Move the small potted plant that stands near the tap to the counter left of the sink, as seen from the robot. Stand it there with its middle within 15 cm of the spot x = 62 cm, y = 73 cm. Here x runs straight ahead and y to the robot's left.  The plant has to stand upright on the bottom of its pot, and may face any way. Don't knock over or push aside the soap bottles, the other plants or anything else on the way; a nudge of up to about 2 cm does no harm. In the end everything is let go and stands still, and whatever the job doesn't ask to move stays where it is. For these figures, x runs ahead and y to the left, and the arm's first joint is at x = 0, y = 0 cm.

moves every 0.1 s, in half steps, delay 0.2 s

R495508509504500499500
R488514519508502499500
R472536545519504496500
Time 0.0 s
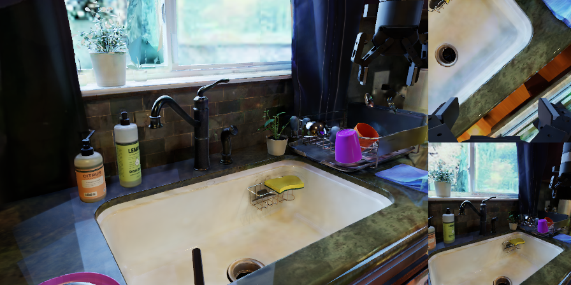C518 R590522413500600502599500483085

R457556567527506495500
R437582601541510491500
R420602625552512488500
R408618644558514487500
R400626655564514486500
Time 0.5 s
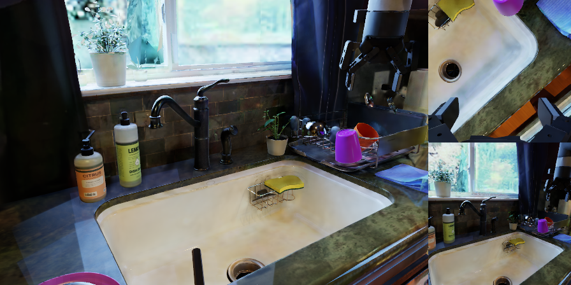C518 R585528422503599514598500481085

R396632658566514484500
R393634660567516482500
R393634660569516482500
R394634658567516480500
R394636658567516480500
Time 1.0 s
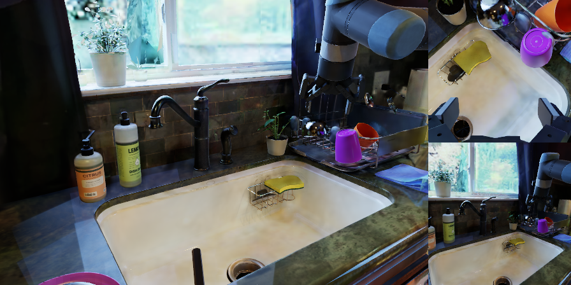C518 R570545446513588545597500474085

R396636656567516478500
R402632653565514478500
R411630648561512477500
R424626640557510479500
R435624633551506480500
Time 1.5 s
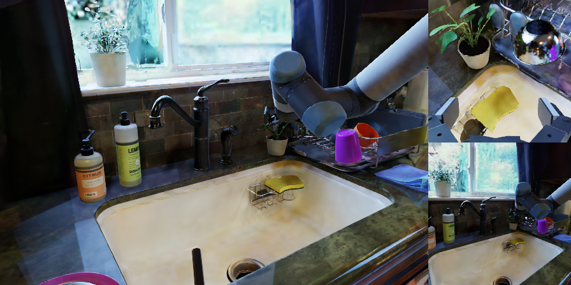C518 R554564472526565571594500466085

R451612617544504483500
R461600602538502485500
R474580577528502487500
R481562558521502491500
R490542535513500494500
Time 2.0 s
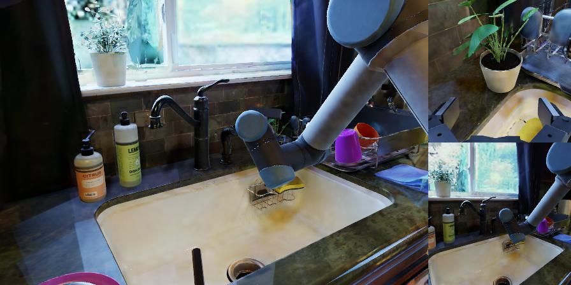C518 R545581492533542585593501463085

R494528519506500497500
R497516510
R500510504
R502508502
R502506500
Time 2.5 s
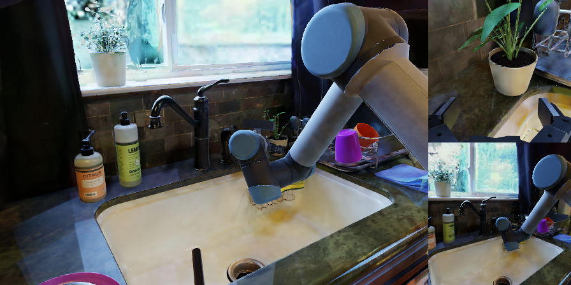C518 R543586497534534587593501463085

R502506500
R502504500
hold
hold
hold
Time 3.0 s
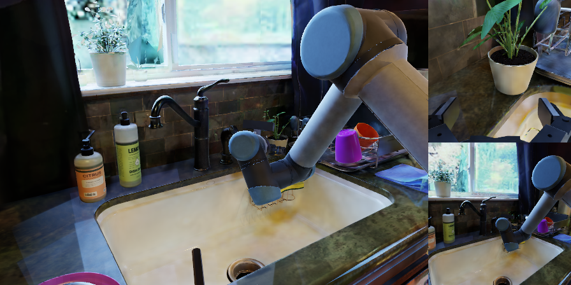C518 R543587497535535587593500463085

hold
R503500504500502500500
R509502511500506500500
R521504529500512500500
R531506544500518500500
R541508560500522500500
R548510570500524500500
R549512575500520500500
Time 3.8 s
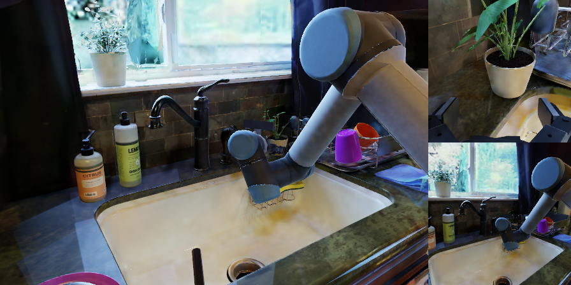C518 R545588500538535586591500459085

R547512574500514500500
R544512570500508500500
R540510565
R533508557
R528506548
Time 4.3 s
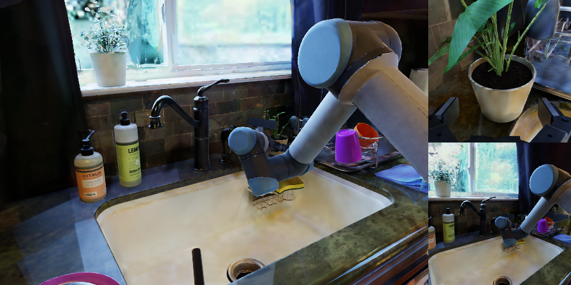C518 R552589511546535582587500451085

R520504537
R515502528
R508502517
R505500511
R501500506502500500460
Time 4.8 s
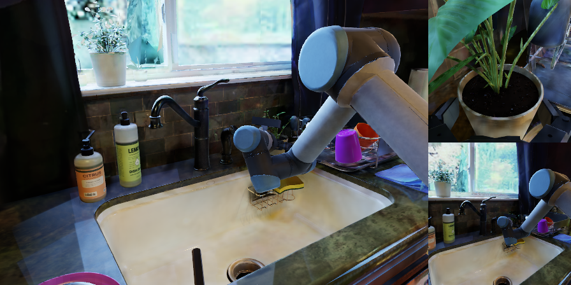C518 R556590518546535581587500451085

R500500502502500500460
R500500502502500500460
hold
R500500500500500500460
R500500498500500500460
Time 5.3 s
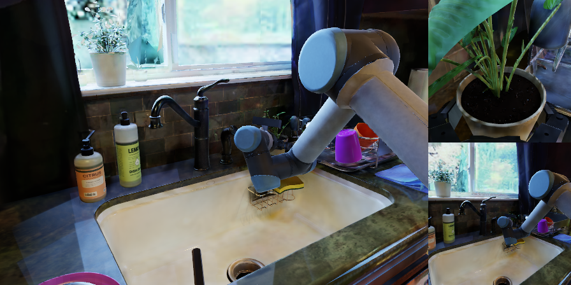C518 R556590519546534582587500451074

R500500498500500500460
R500500498500500500460
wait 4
R500496500
R500490500
R498476498
R497462496
R495448493
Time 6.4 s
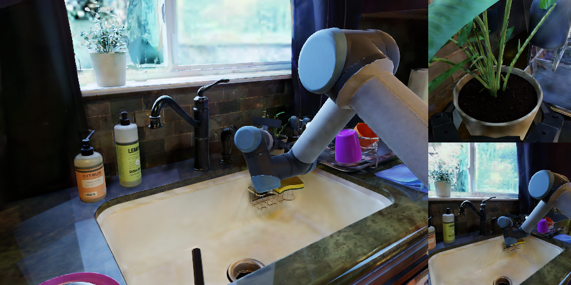C518 R557590519546534582587500451070

R493440491
R493444491
R493450491
R493462493
R495474495
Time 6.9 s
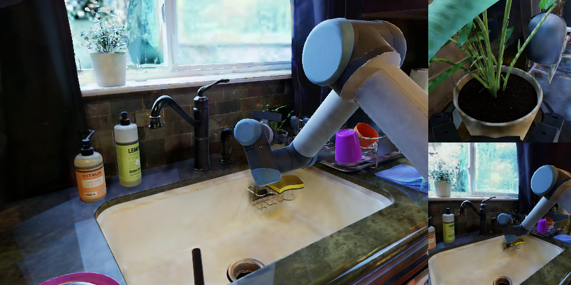C518 R556584518546534582587500451070

R496482498
R496486500
R498490500
R498490500
R498492500
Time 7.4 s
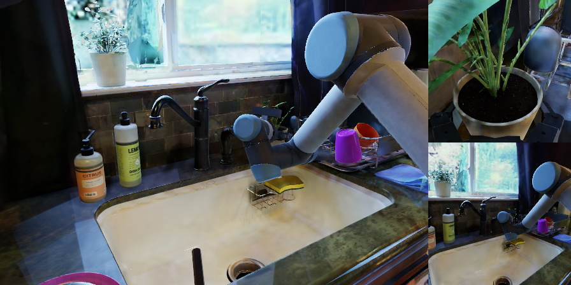C518 R556581517546534582587500451070

R498494500
R498496500
hold
hold
hold
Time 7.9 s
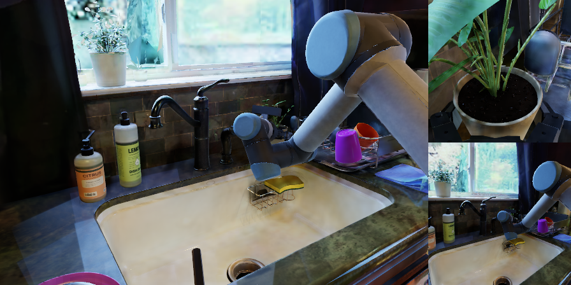C518 R555580517546534582587500451070

hold
R497500492
R494498481498496500490
R486492452498490500490
R477488427500484500490
R463482389500476500490
R453476357500470500490
R440474331500462500490
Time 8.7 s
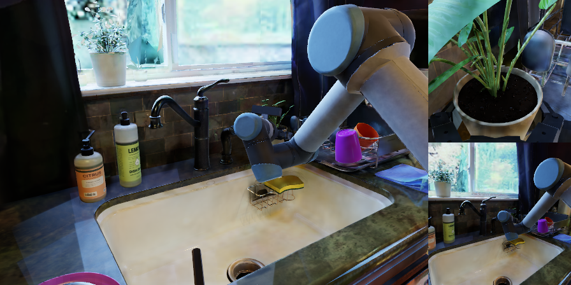C518 R554579512544534583588500453070

R432472316500454500490
R419476307500444500490
R412478304500436500490
R400482302500428500490
R392486301500422500490
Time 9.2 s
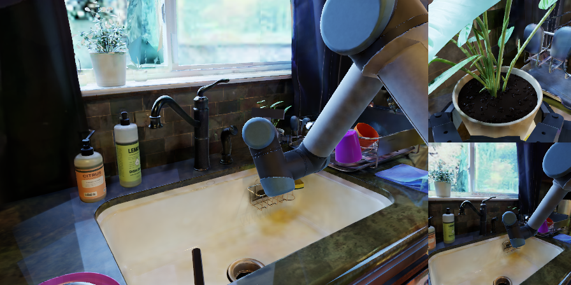C518 R545576488526534590596500473070

R386488300500416500490
R384490300500414500490
R382490300502412500490
R380492298502410500490
R378492297502410500490
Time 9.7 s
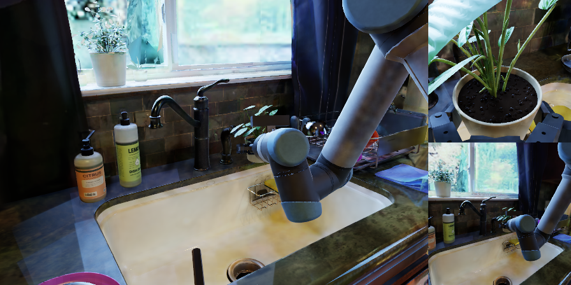C518 R528574458488535593599500513070

R378492297502410500490
R369494304500412498490
R360494311500414498490
R344496325500418500490
R331498336500420500490
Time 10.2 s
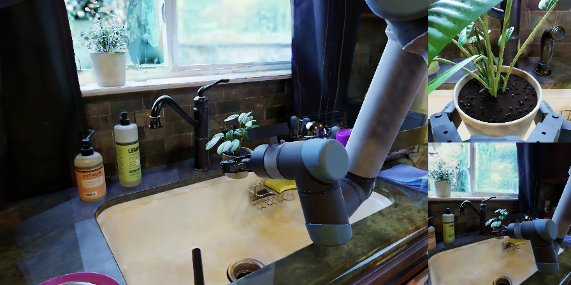C518 R509573429447534578583500556070

R315502348500422500490
R304504357500424500490
R295510368500428500490
R290512373500430500490
R286516387500436500490
